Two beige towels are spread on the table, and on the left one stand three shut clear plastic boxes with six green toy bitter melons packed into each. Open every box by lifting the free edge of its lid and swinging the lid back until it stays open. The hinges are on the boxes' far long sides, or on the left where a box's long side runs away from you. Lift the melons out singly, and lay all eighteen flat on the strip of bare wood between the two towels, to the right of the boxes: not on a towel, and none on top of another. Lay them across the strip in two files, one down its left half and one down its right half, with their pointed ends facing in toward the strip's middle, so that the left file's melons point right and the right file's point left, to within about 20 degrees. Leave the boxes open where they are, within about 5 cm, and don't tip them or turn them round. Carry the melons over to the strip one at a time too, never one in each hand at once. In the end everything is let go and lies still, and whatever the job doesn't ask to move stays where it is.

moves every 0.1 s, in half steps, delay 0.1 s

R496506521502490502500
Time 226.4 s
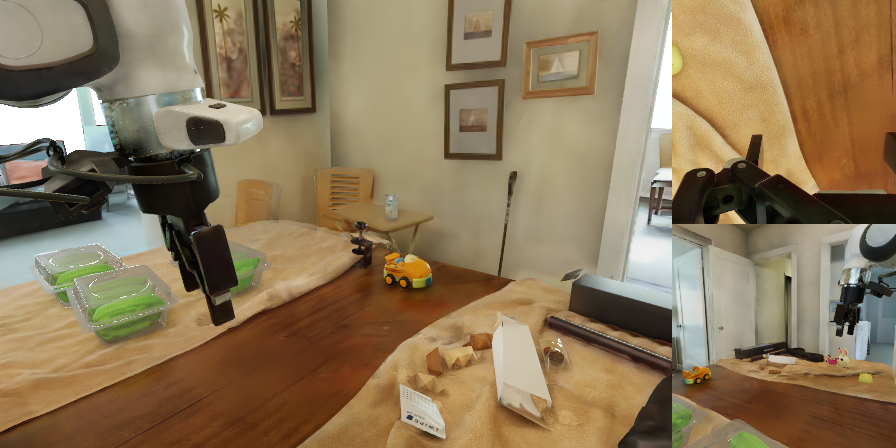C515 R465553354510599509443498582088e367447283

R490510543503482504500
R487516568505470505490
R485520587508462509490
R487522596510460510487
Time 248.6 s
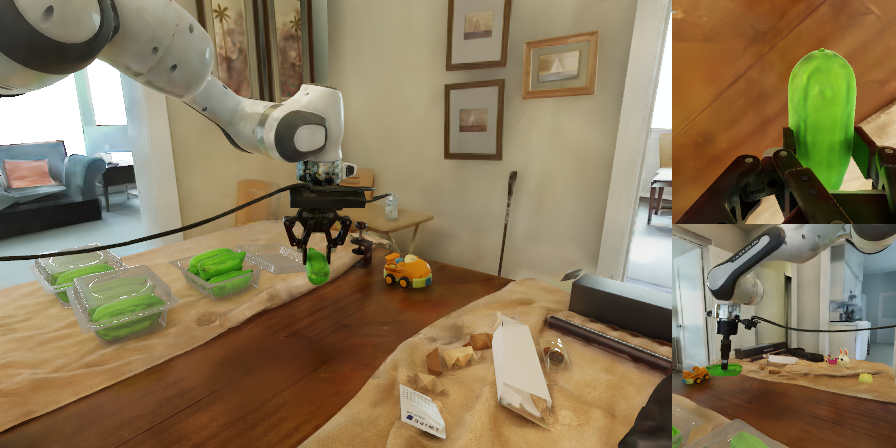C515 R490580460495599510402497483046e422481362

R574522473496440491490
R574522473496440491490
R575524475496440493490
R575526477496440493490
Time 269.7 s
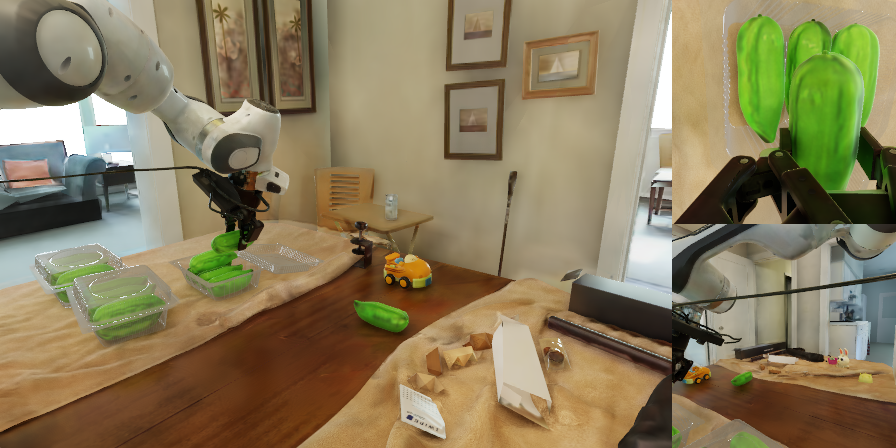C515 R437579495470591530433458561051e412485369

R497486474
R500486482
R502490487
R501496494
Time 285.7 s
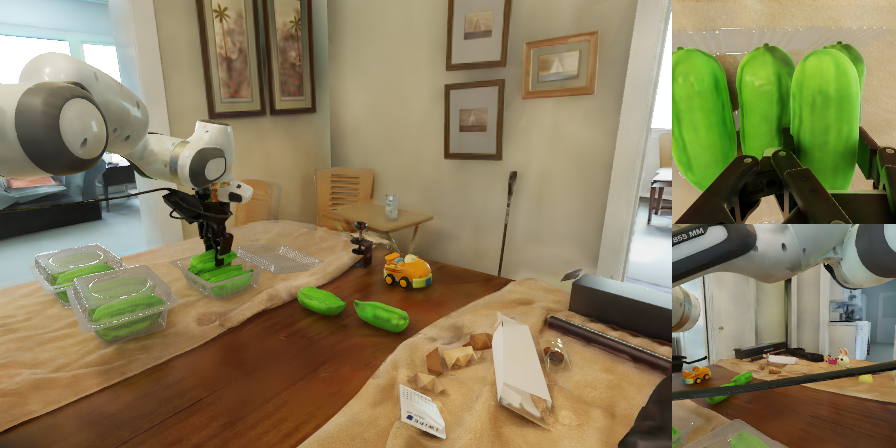C515 R421594505487598515434480572047e403505380

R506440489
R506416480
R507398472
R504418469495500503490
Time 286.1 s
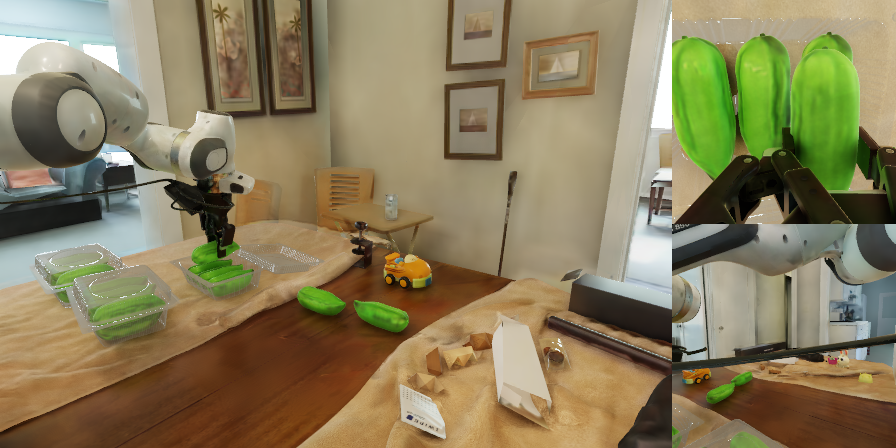C515 R423587506487598517434479572047e403502379

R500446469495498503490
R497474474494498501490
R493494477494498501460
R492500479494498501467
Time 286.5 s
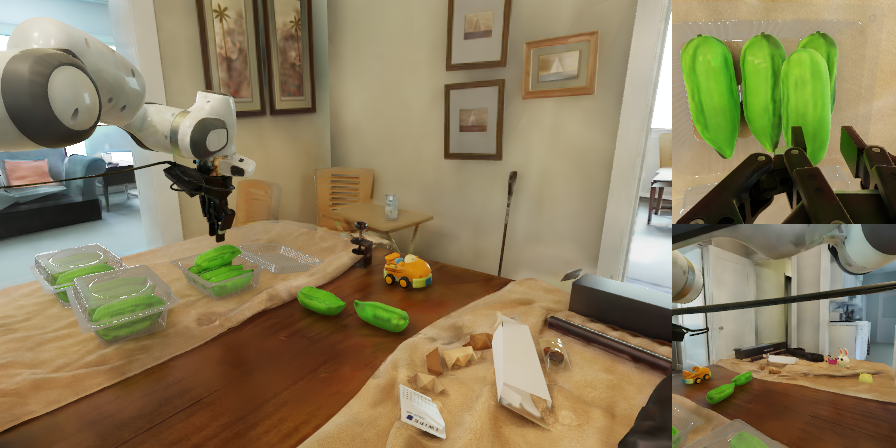C515 R424579505487598517434478572029e404497377

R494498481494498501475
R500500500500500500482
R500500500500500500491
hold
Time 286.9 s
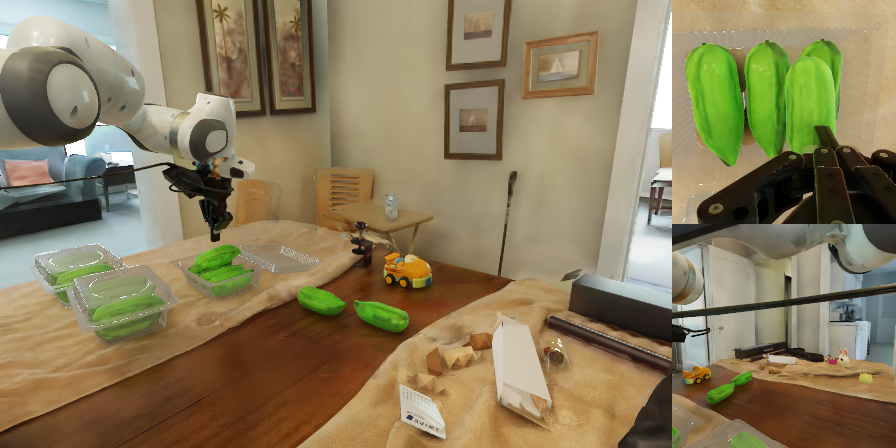C515 R423580503486598516434479572000e404497377

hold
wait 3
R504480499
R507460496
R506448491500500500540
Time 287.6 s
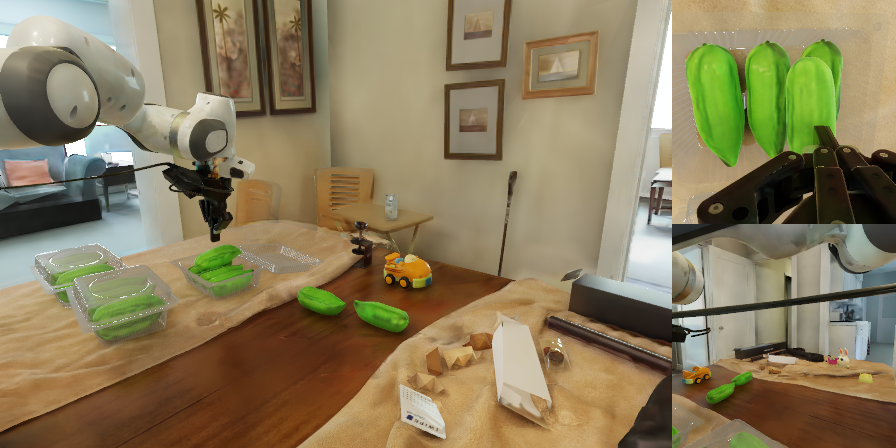C515 R423579503486598516434479572000e404496377

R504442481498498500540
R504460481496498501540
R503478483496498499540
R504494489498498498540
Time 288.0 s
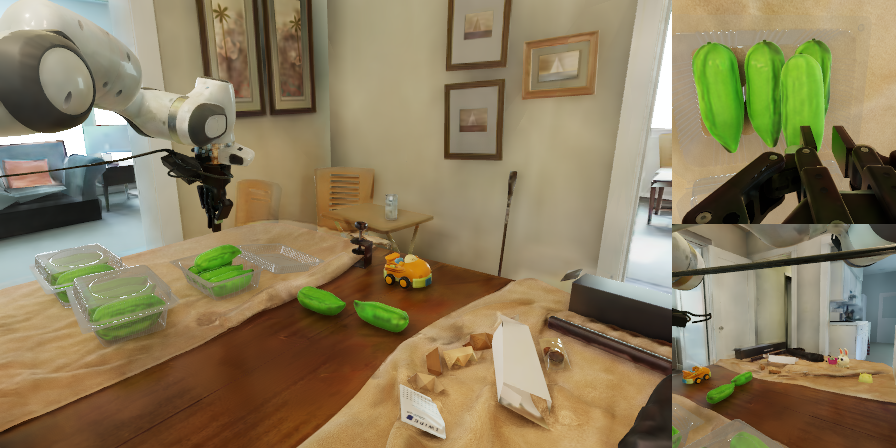C515 R424571503486598516434478572025e404493376

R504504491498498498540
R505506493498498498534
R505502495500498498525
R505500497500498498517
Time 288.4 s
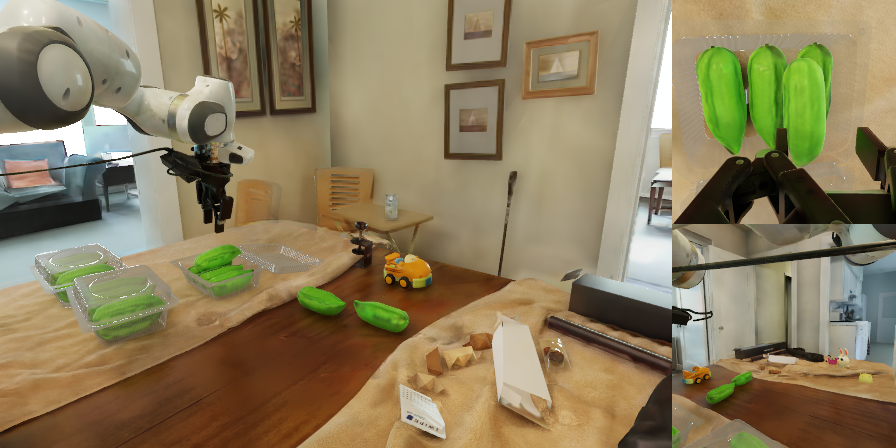C515 R423571502485598515434479572059e404492375

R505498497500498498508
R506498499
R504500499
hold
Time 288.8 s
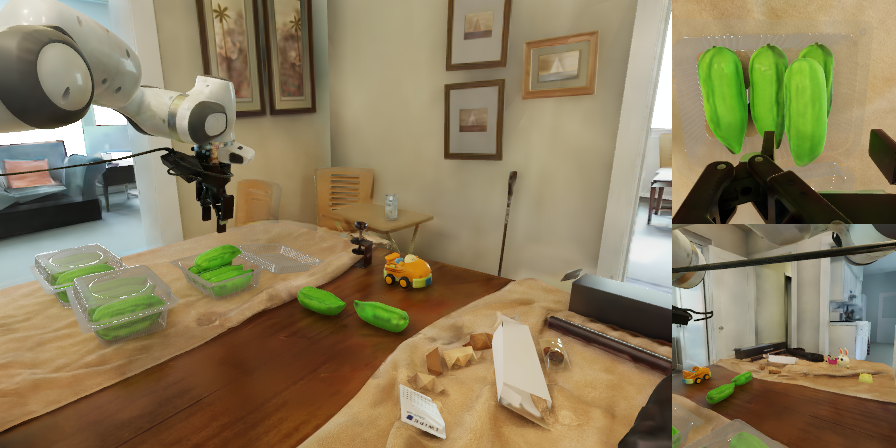C515 R424571502485598515434479572072e404492375

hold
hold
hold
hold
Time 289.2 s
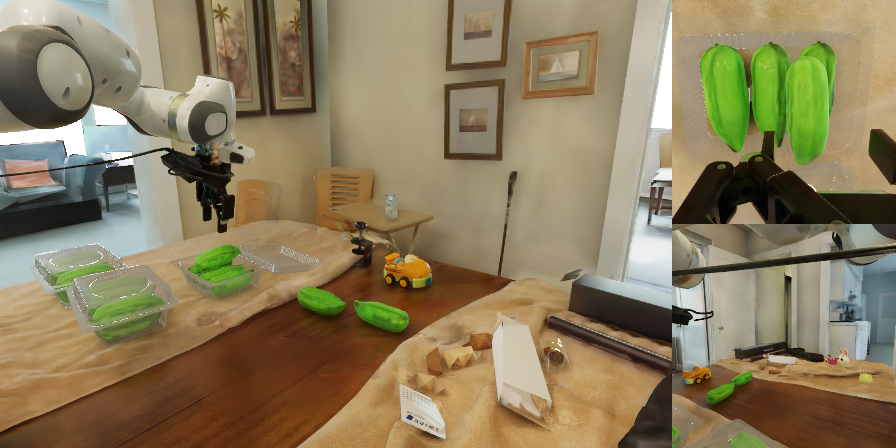C515 R424571501486598515433480572072e404492375

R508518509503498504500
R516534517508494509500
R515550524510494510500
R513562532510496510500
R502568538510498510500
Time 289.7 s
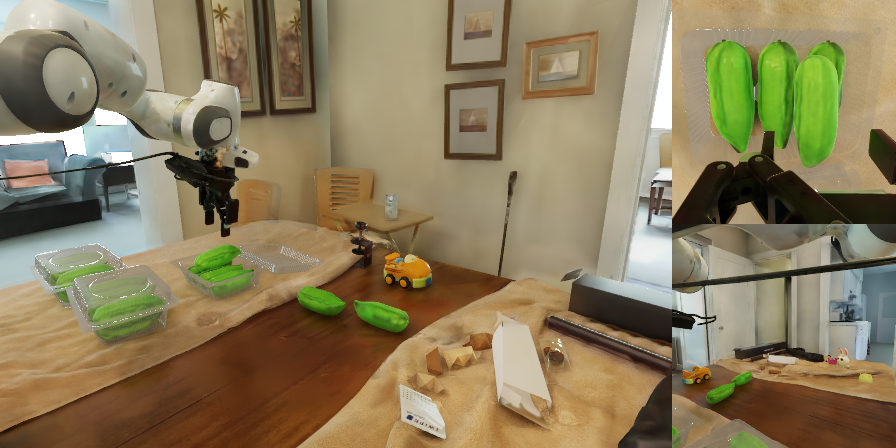C515 R426575501484598515431479570072e405493375

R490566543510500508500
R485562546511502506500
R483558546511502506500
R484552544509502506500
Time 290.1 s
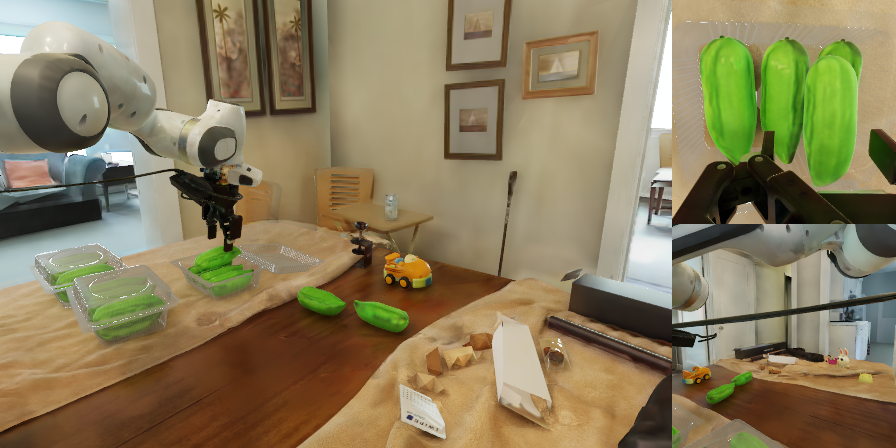C515 R426584502483597515431477569072e407498377

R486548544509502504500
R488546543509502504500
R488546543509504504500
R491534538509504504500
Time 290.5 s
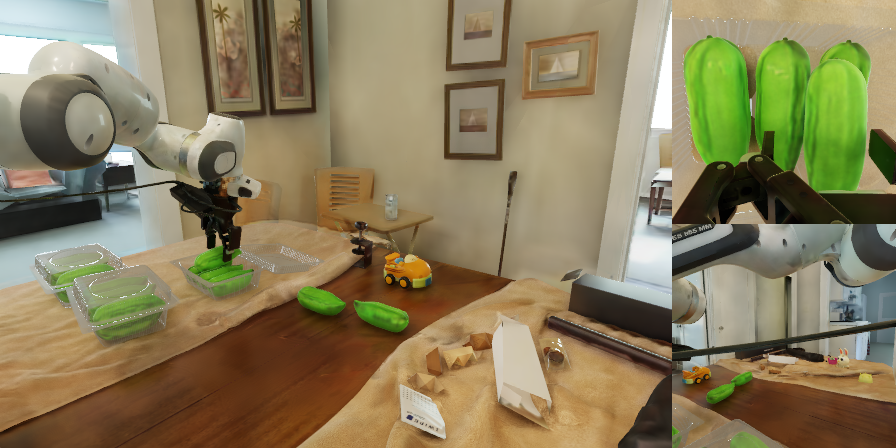C515 R424591503482597515431477568072e407503379

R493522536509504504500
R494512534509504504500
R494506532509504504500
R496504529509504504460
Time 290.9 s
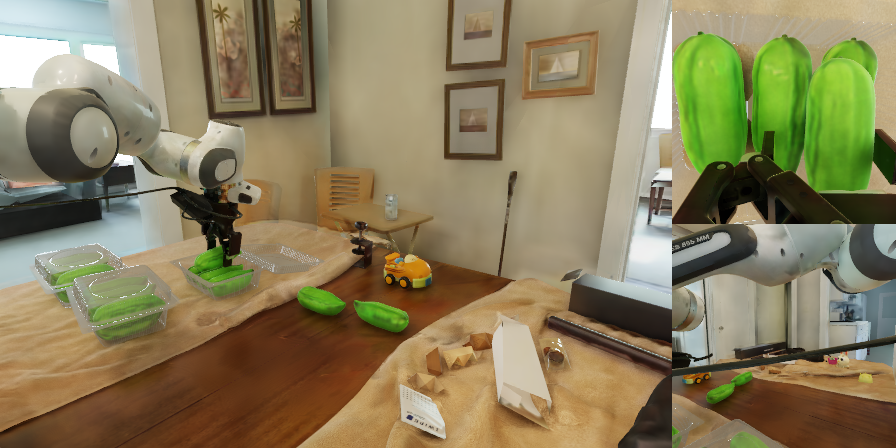C515 R424594504482597515431477568072e407507379

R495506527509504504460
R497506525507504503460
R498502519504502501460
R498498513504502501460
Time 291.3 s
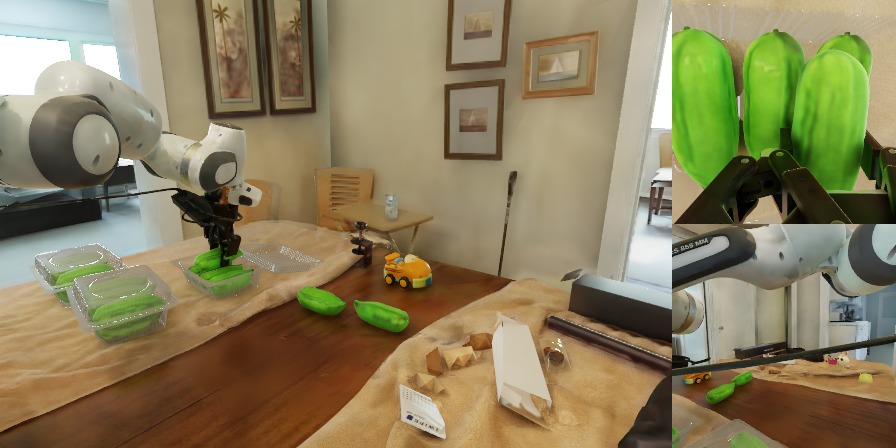C515 R424595507481596518432474568049e407509380

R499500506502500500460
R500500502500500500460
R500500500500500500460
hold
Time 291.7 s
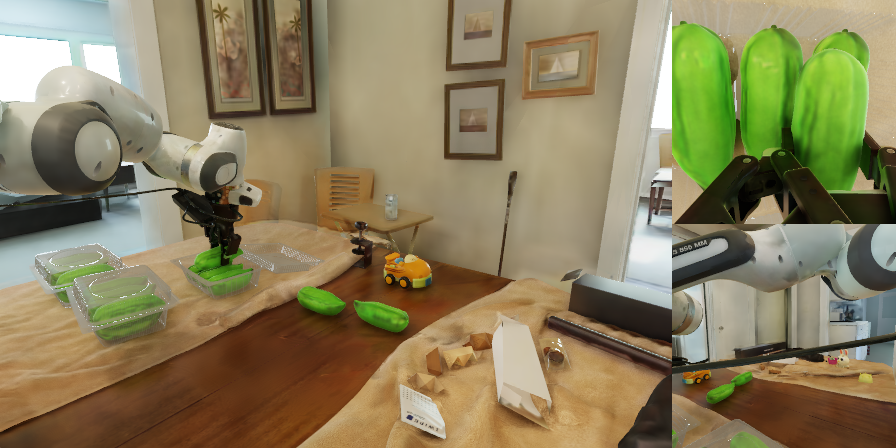C515 R423594508480596519432472568048e407511380

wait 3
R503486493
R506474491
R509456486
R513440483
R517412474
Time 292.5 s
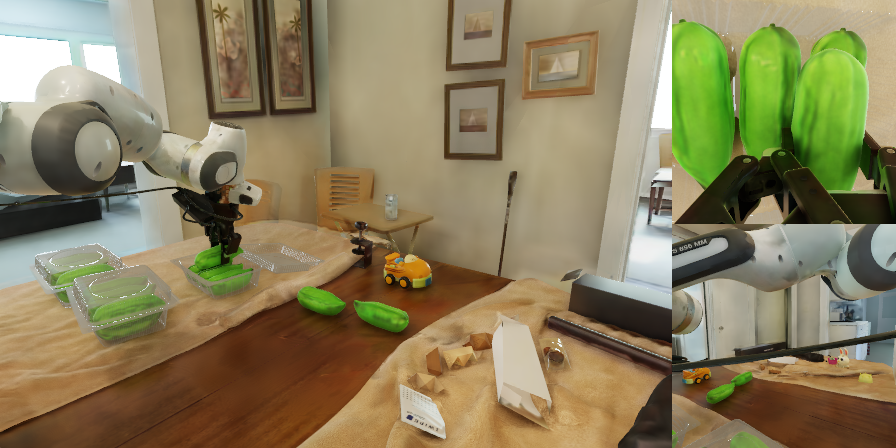C515 R424593509481596520432472568048e407510380

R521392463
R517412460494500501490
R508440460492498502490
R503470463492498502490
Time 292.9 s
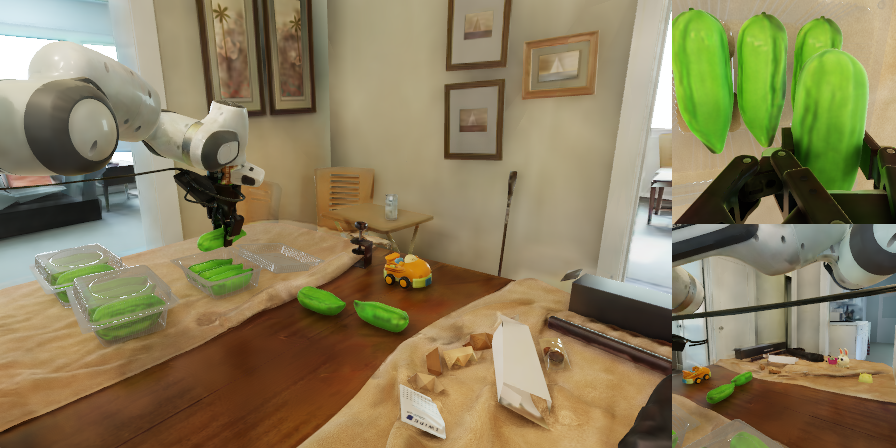C515 R426581509481596522433471568048e407504379

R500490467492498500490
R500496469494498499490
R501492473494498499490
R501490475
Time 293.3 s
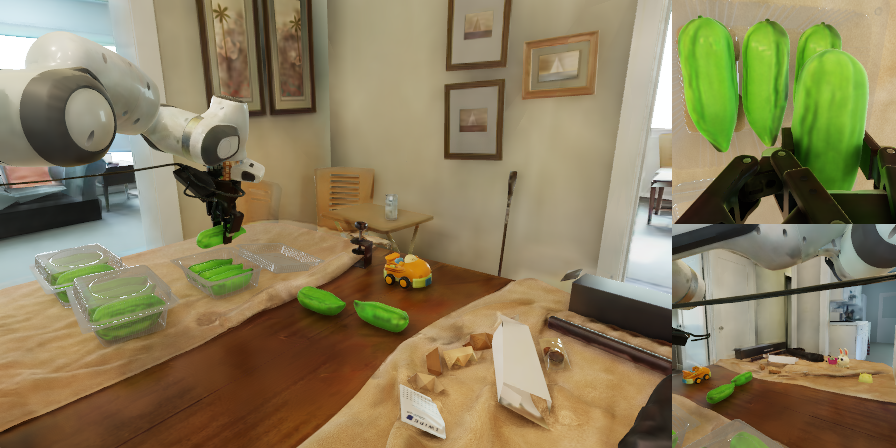C515 R426580507481596521433471568048e407501378

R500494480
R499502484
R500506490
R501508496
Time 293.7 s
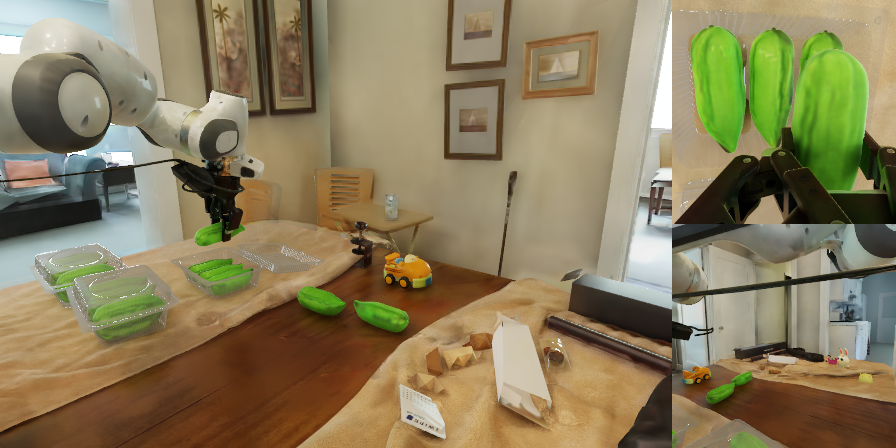C515 R426578505481596519432473568048e407498377

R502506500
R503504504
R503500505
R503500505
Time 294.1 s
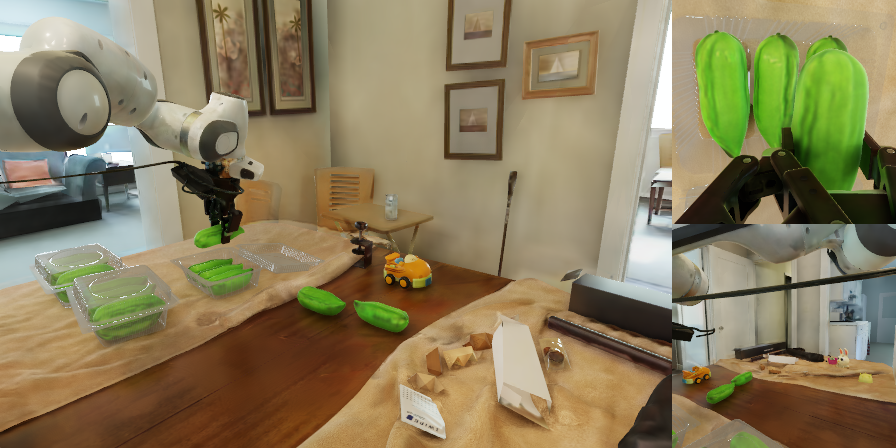C515 R426579504481596518432473568048e407497377

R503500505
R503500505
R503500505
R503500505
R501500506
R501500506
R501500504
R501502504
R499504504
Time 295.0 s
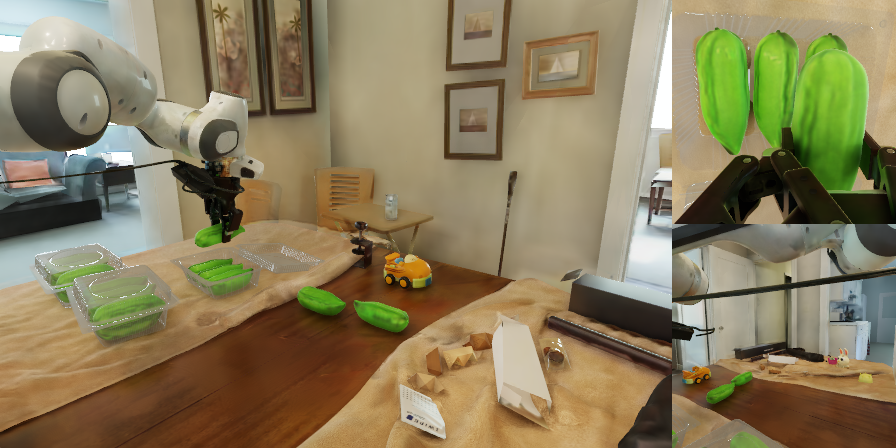C515 R427578504481596519432473568048e407497377

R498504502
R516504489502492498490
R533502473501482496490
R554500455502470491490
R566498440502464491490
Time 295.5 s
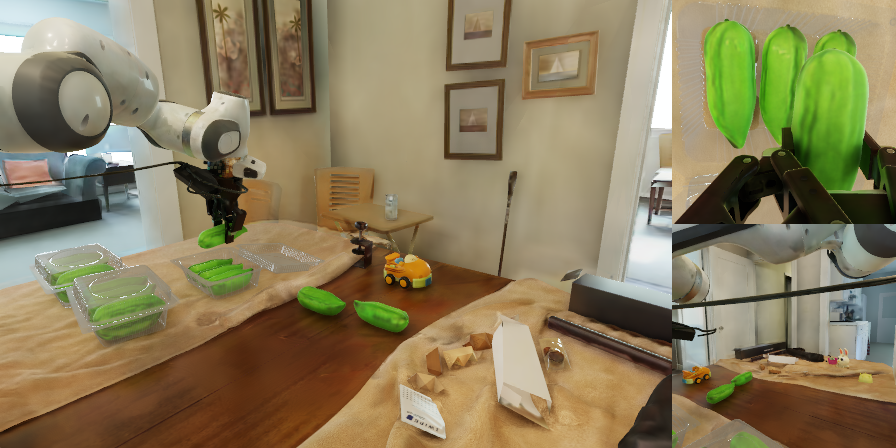C515 R430579503482597518428475564048e408497376

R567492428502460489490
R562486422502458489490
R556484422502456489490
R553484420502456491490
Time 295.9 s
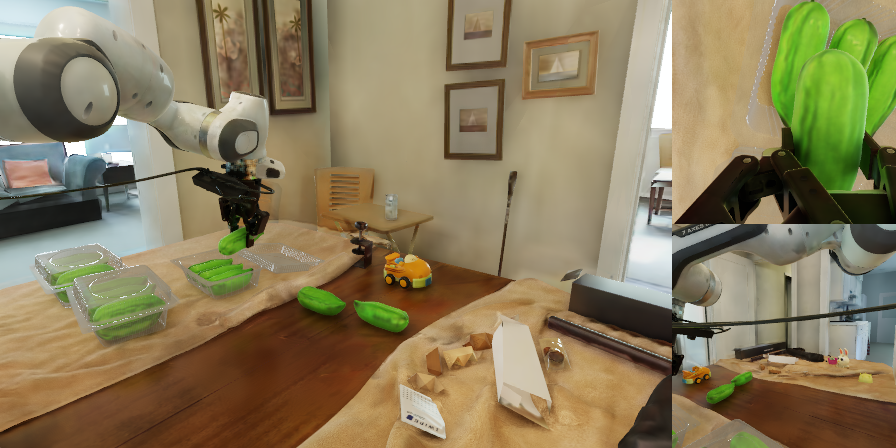C515 R443580496485598516415479549048e413494373

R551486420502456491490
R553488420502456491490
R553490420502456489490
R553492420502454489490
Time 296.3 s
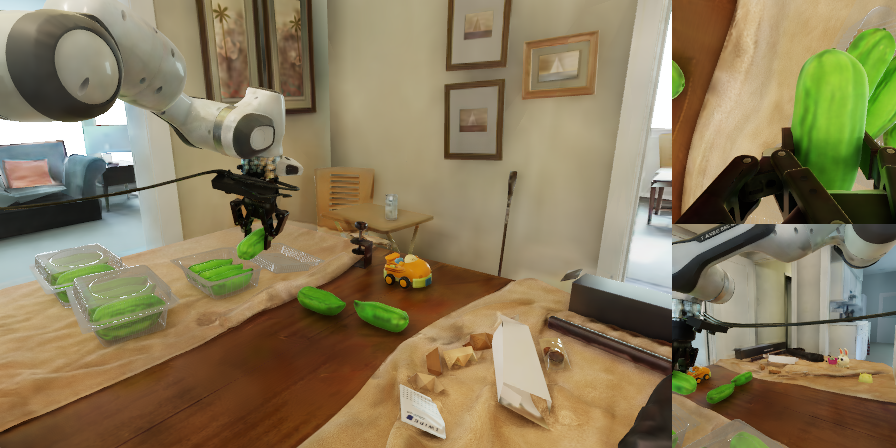C515 R454579486487598513406484529048e417488369

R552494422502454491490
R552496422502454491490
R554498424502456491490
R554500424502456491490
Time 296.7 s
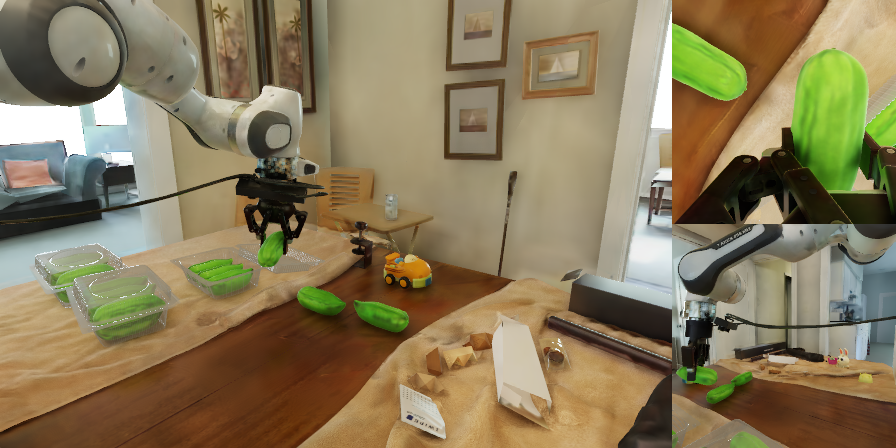C515 R465579476489599510401489506048e421484365

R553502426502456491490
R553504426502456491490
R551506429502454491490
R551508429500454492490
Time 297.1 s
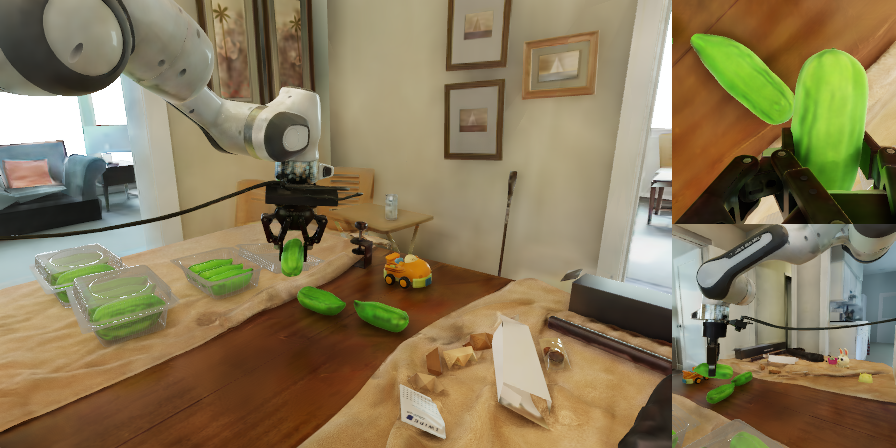C515 R476581467492599507401493484048e425482361

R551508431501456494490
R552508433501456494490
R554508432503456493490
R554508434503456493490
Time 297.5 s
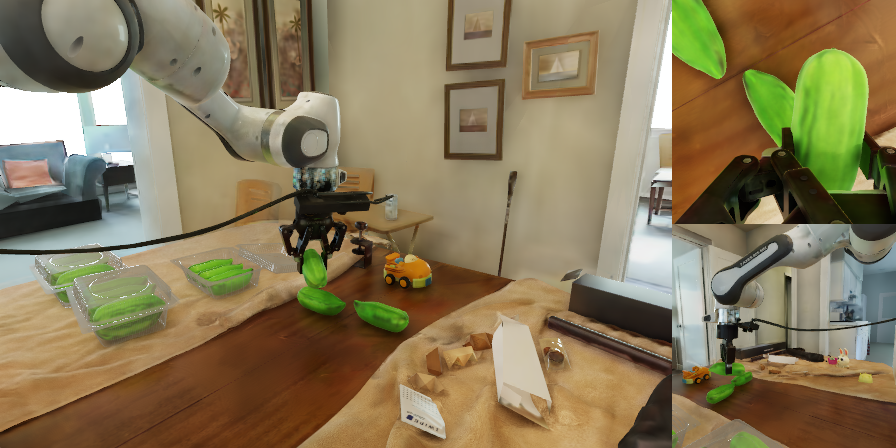C515 R487584457494600504407496463048e429482358

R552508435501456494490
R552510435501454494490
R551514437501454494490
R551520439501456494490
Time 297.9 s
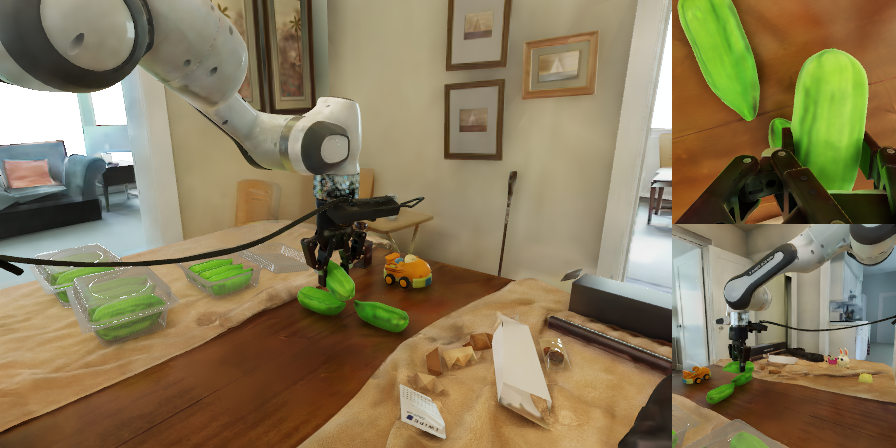C515 R499587447497600501418498443048e433482355

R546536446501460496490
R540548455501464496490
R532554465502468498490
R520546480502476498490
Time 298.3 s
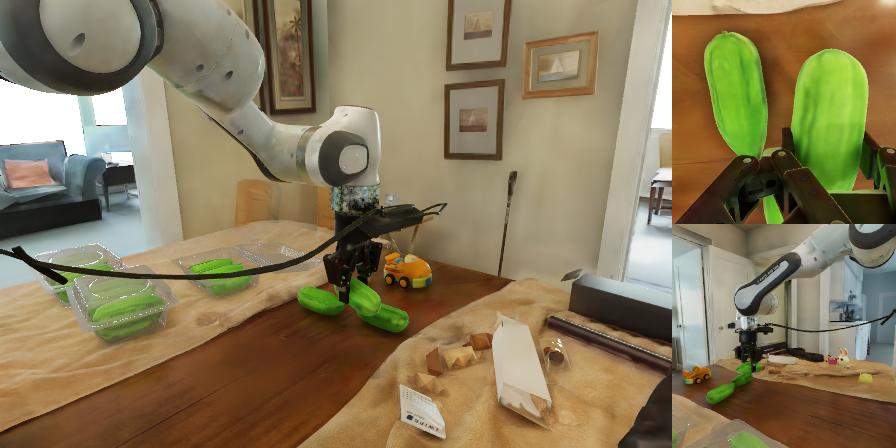C515 R508591438499600499430498428048e437483352

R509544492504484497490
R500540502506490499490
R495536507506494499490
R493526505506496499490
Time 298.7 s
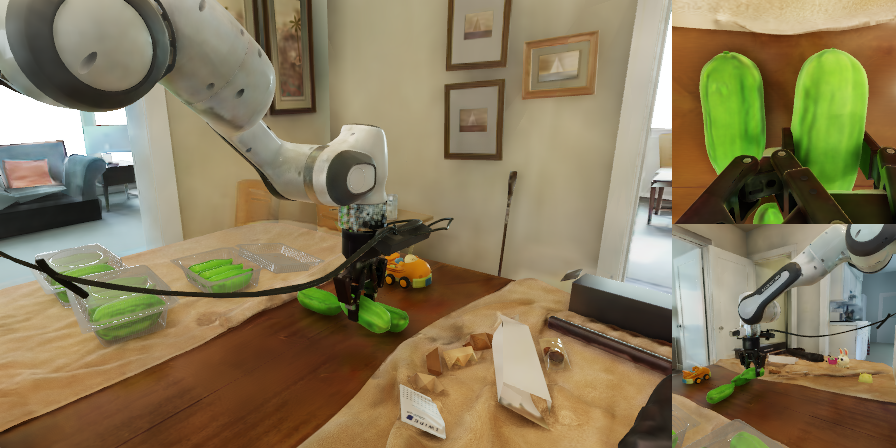C515 R510598435500600498436498423048e439486352

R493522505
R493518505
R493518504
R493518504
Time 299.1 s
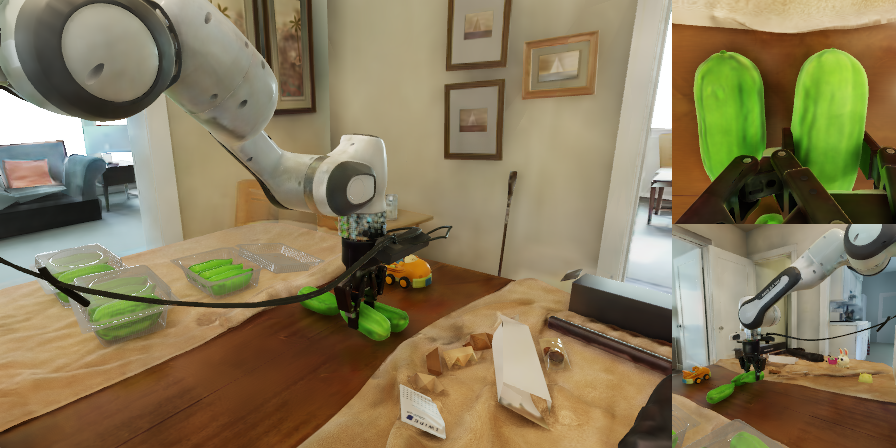C515 R510602435500600498437499423048e440488353

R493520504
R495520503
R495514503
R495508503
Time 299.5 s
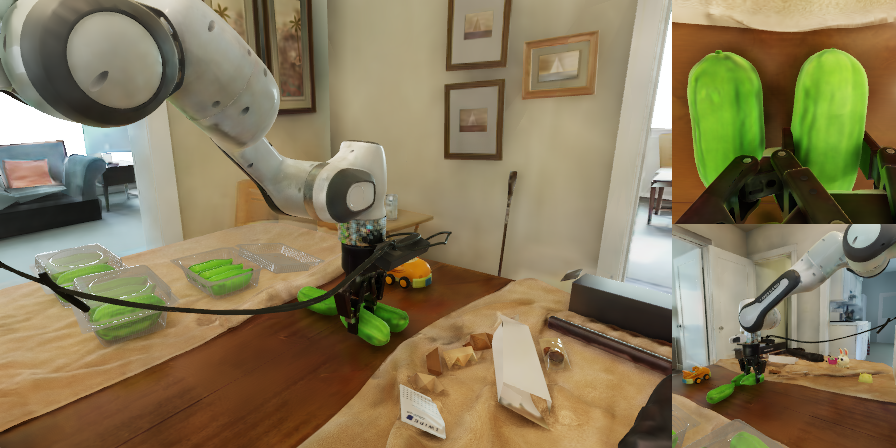C515 R510605435500600498437499423048e440489353

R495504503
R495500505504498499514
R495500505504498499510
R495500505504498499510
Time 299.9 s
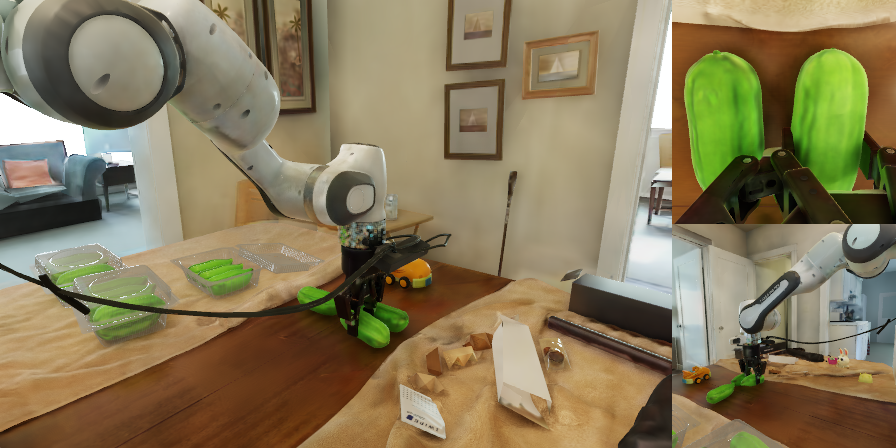C515 R510606435500600498437499423050e440489353

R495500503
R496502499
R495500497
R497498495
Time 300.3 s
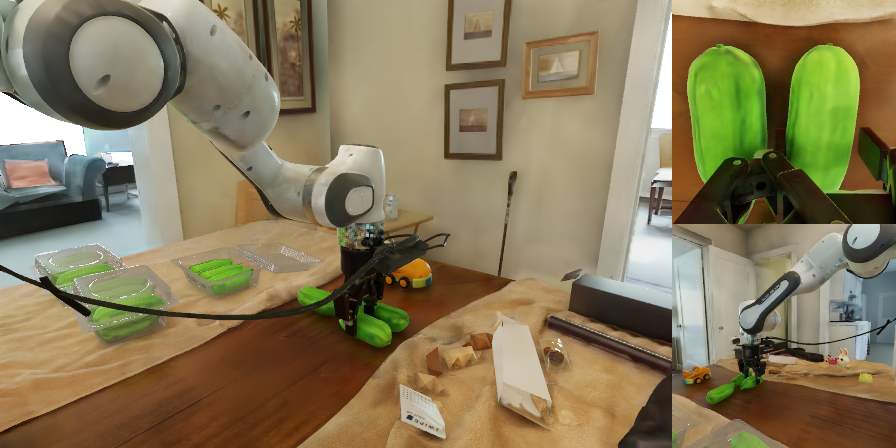C515 R510606436500600500437500422058e441489353

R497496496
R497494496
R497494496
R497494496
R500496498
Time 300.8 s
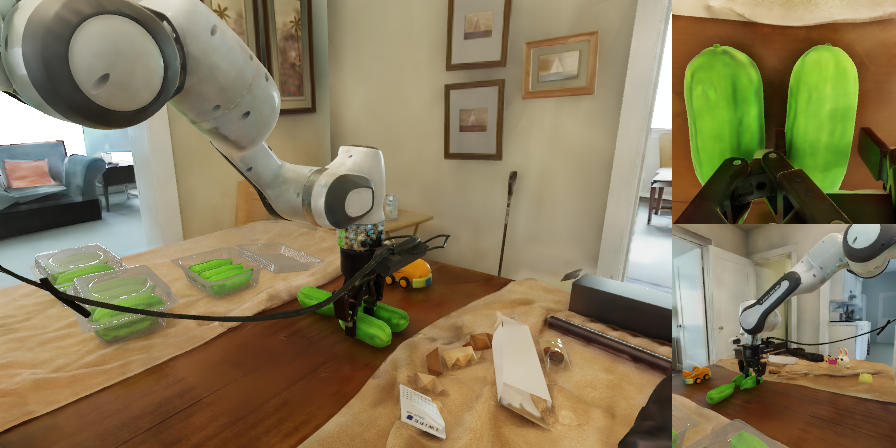C515 R510606436500600500437500422058e441489353

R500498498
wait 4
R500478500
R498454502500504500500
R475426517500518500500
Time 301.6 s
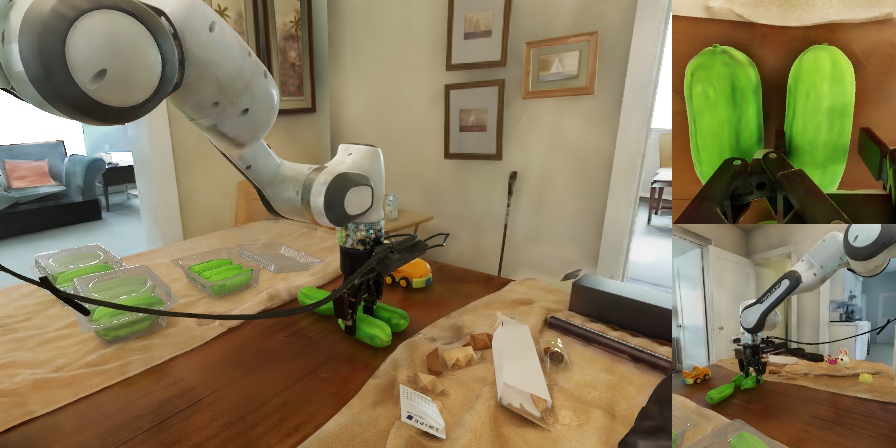C515 R510605436501600500437501422058e440487352

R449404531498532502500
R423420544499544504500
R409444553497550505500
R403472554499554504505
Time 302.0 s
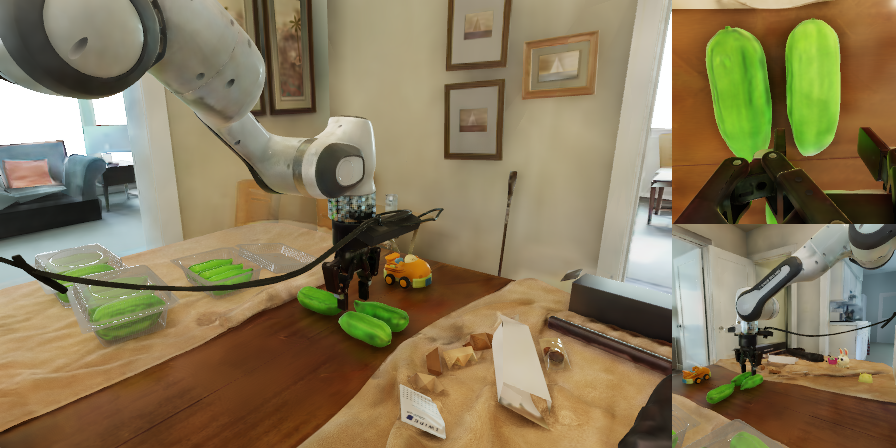C515 R505593441502600501428502430058e436482352

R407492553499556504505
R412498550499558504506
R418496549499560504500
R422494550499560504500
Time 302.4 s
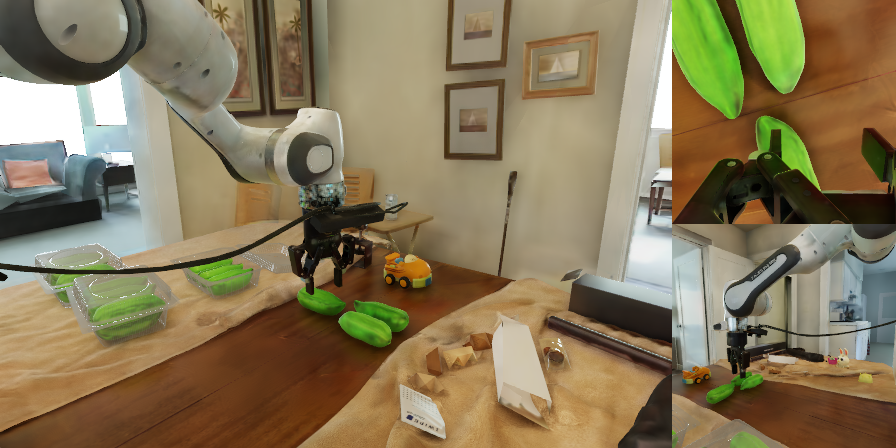C515 R491591450501600500413501450064e430480355

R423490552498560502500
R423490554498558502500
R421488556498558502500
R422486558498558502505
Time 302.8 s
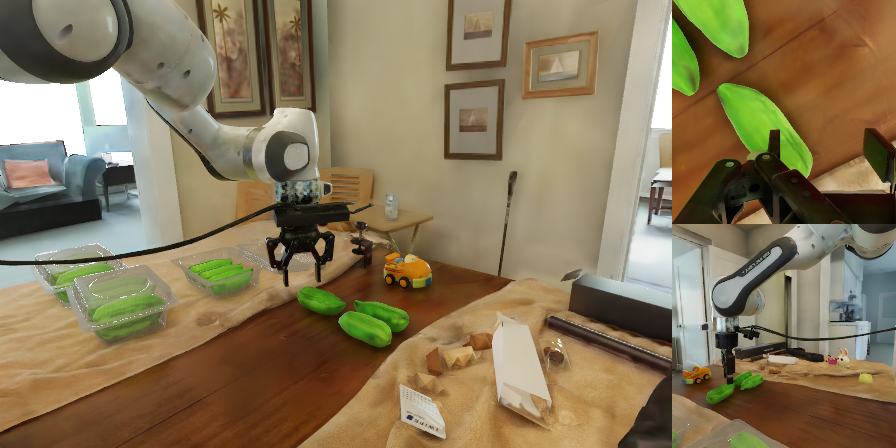C515 R479590457501600500403501475065e425480359

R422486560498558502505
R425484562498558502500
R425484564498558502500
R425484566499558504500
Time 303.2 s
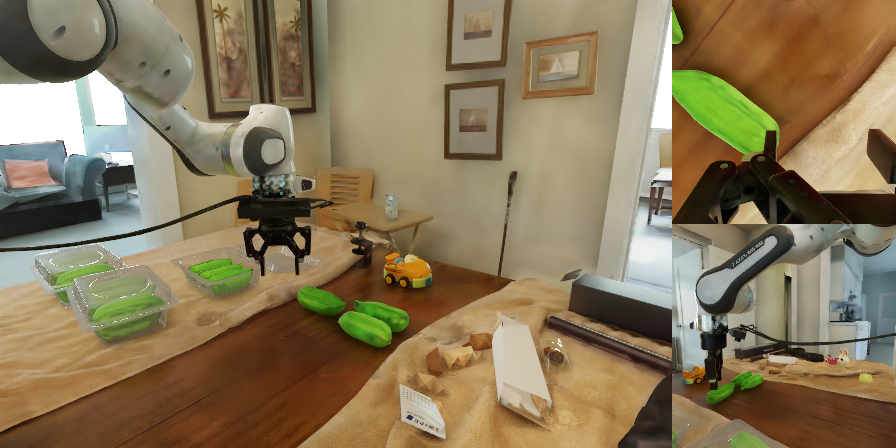C515 R467588465501600500400501501070e419480363

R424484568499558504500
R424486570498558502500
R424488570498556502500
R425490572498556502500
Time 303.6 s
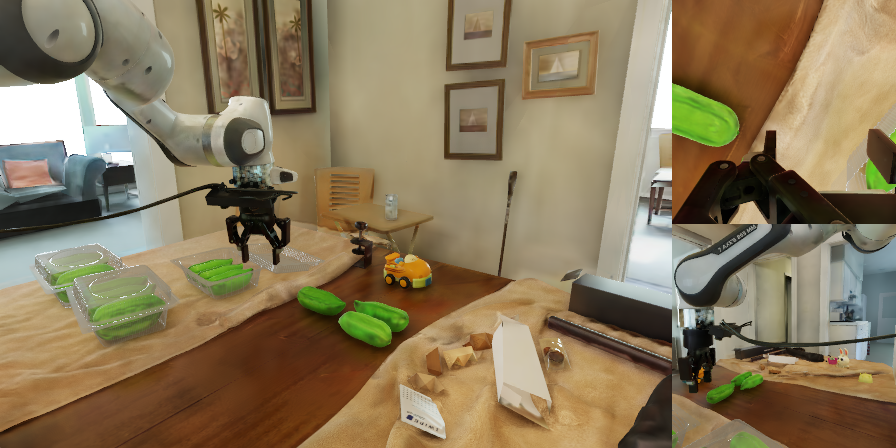C515 R456584473501600501404501528070e414480366

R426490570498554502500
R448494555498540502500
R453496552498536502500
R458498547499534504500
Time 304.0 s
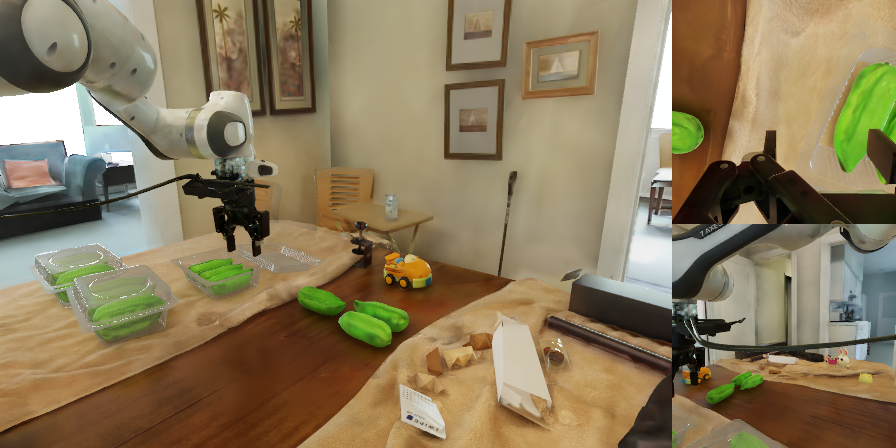C515 R446581480502600501412501548070e409482369

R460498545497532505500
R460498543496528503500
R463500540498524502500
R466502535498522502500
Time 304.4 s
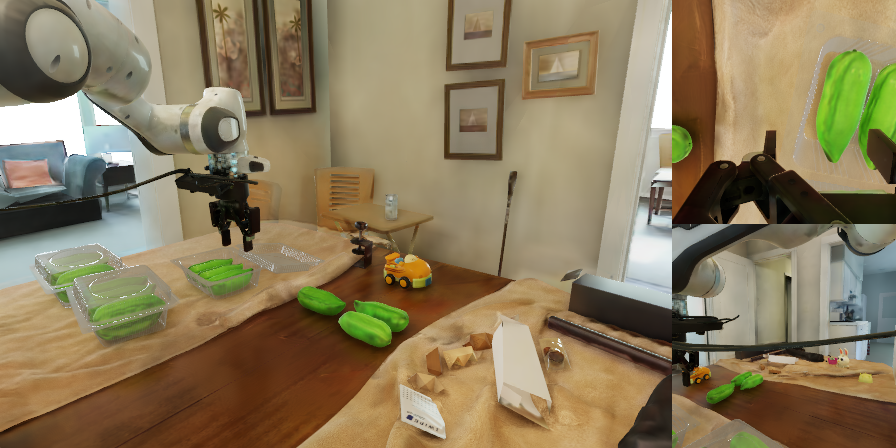C515 R441579484501600500419501559070e407485371

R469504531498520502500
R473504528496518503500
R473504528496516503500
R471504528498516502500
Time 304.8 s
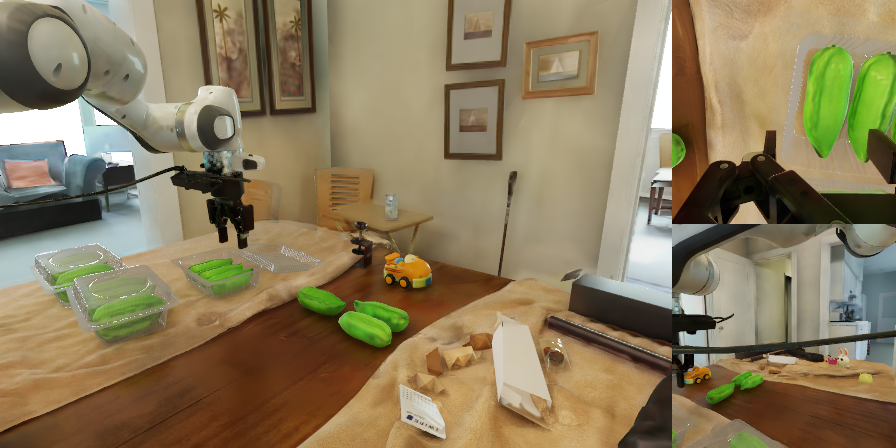C515 R439579486501600500424501565070e406487372

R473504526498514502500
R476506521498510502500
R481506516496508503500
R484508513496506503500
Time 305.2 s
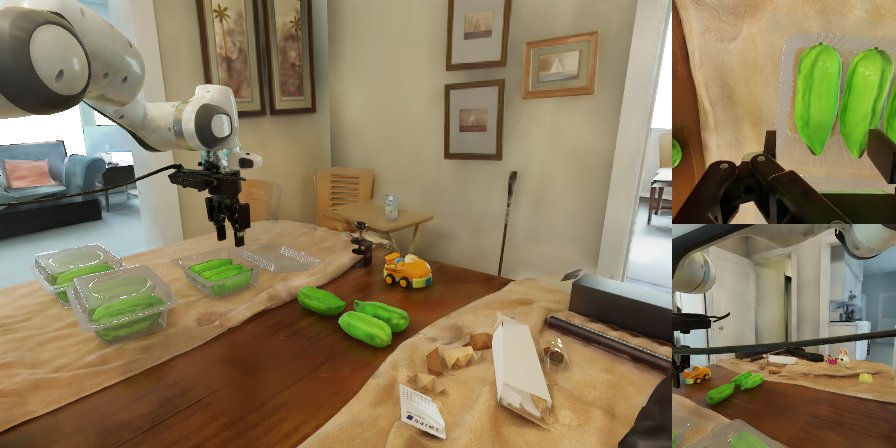C515 R437578488502600501426501568070e405488373

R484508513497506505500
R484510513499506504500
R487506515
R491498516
